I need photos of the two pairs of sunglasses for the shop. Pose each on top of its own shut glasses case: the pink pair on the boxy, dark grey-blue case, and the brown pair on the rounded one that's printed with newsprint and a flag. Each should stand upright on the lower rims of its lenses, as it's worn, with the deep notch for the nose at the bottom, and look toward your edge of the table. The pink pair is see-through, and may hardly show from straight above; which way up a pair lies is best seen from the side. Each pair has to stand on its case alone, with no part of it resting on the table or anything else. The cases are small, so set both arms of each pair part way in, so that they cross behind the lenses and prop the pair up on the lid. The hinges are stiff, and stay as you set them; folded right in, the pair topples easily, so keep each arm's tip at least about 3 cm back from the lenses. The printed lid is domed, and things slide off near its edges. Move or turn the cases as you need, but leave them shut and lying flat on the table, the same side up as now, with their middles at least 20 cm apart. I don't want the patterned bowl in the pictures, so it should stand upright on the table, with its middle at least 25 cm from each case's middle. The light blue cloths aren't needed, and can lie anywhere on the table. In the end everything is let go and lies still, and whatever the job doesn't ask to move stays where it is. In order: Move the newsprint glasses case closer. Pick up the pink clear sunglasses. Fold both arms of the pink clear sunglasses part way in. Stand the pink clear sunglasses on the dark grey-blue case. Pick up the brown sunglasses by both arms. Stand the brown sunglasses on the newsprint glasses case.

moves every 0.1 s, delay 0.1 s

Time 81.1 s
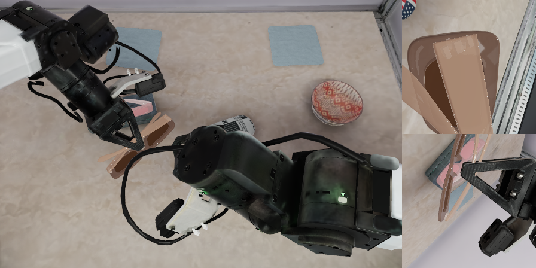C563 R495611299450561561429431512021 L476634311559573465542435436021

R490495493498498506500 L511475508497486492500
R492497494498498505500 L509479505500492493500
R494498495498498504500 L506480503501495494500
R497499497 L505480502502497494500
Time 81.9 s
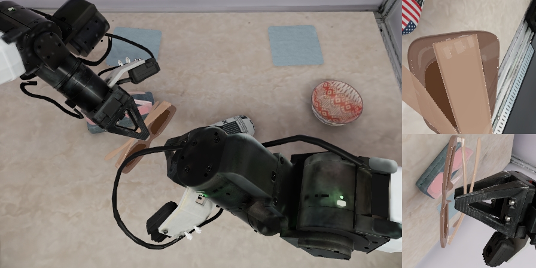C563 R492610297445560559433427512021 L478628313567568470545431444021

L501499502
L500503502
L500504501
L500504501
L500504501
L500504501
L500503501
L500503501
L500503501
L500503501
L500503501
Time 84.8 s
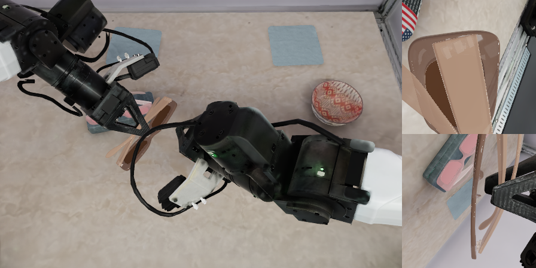C563 R494620312446559560436425516021 L479628313568567470544431443021

R478515517501498503500
R484507512501499503500
R489500509501499503500
R491498509501500503500
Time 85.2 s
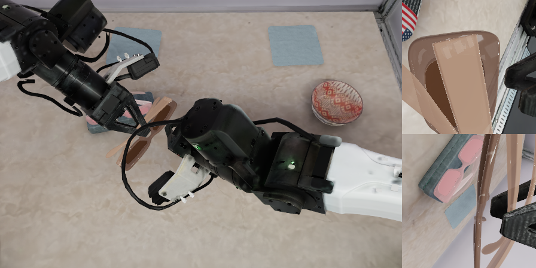C563 R490625313445559559436425515021 L479628313568567470544431443021

R492499509
R492499509
R493499508
R494497506
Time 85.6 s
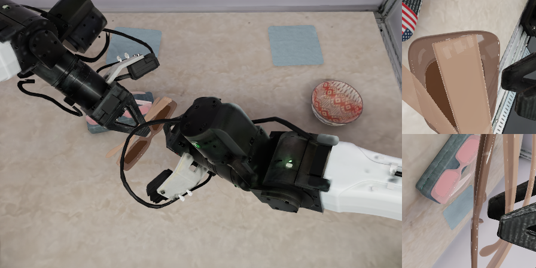C563 R489626314444559559437424516021 L479628313568568471544431443021

R495494503
R497494501
R499497500
hold
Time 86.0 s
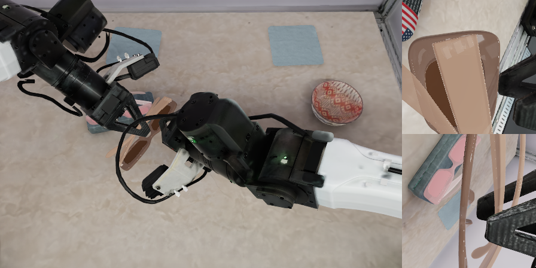C563 R487624315443557560438423515021 L479628313568568471545431443021

R501502499
R501502499
R501502499
R501502500
R501502500
R501502500
R501502499
R501502499
R500504501499499499500
R499506503
R495510506498499499500
R492512509
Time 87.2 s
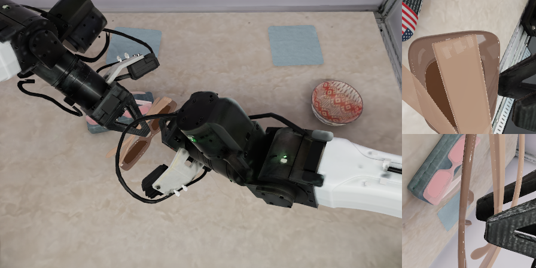C563 R487625316443558559438423515021 L479628313568568471545431443021

R491510509
R491505508
R493498506
R495496504
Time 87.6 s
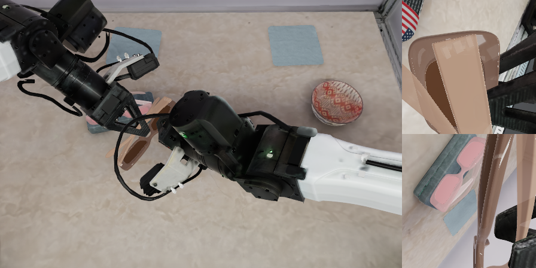C563 R486629318444560558436425516021 L479628313567568471545431443021

R496495503
R496495502
R496495502
R497495502
R497495502
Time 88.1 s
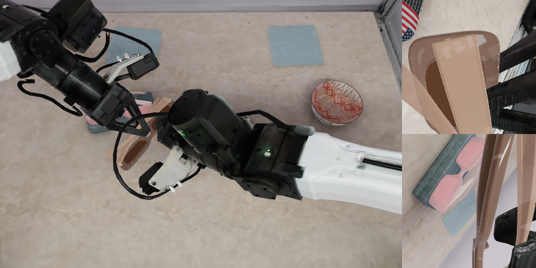C563 R485629318444559558437424516021 L479628313567568471545431443021

R498497502
R499498501
hold
hold
